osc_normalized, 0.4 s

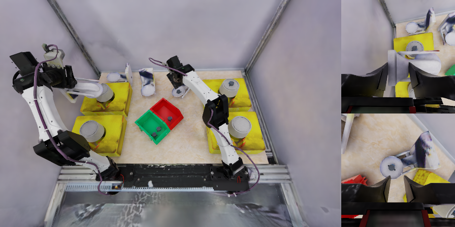R 518 -57 129, 60 6 -80, 45 -84 28, 40. L 382 489 330, 82 8 -57, -4 -98 -20, 55. Camera -111 -23 857, 49 3 -87, 0 -100 -3

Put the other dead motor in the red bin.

[-0.002, 0.000, 0.009, 0.001, 0.002, -0.001, 0.04, 0.052, 0.071, -0.335, -0.130, 0.103, 0.045, 0.66]
